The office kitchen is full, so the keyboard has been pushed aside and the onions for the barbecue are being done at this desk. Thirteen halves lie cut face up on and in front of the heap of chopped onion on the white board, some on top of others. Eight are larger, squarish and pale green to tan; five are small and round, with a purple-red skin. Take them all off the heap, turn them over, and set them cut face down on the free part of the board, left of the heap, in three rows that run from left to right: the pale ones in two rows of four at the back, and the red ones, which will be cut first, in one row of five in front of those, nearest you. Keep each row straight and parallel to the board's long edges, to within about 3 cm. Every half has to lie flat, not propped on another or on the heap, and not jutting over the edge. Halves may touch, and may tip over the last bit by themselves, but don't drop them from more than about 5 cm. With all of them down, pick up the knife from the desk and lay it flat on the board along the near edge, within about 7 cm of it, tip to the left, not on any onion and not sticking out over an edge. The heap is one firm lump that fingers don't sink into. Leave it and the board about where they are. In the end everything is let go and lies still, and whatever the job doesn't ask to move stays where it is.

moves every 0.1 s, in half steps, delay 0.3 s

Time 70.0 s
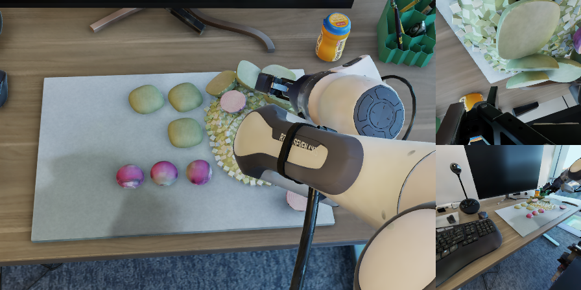C557 R541693403483572567404472506088e551588268

hold
hold
hold
R500500496
hold
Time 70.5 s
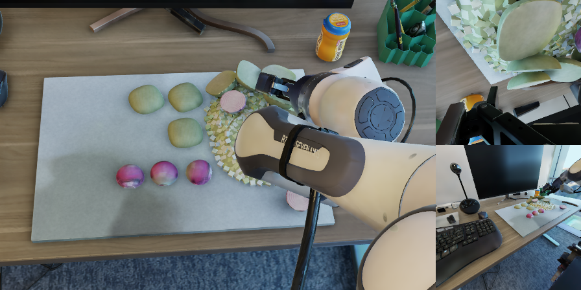C557 R541693403483572567405470507088e551589268

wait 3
R498514505
R494528514498498496500
R491540522
R490550529
R491550531
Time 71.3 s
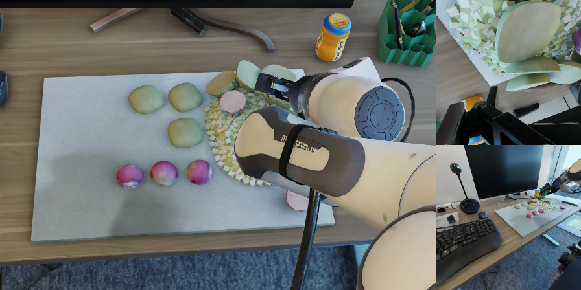C557 R540694403482573566405470507088e551590269

R493548530
R497542526
R500536522
R500526518
R501520515
